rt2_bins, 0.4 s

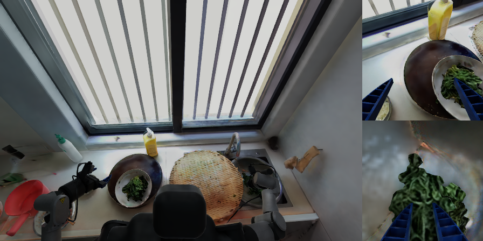R 424 -560 154, 39 -8 -92, 21 -96 17, 32. L 341 412 468, 76 -31 -58, -38 -92 0, 102. Camera -91 -27 1367, 69 -1 -73, 0 -100 1

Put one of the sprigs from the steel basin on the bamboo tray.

0 96 139 204 135 111 120 190 128 128 128 128 128 128 0
